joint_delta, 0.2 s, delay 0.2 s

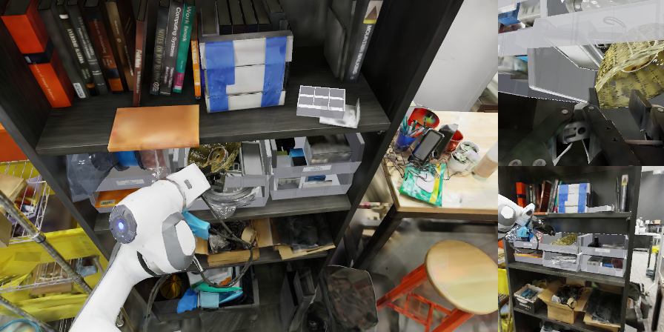R joints -33 -55 56 -150 12 162 32, 504 161 374, 80 -29 -52, 28 96 -10, 37. Camera -16 3 1053, 63 8 -77, 13 -99 1

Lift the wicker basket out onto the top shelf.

R480533501514538521549499
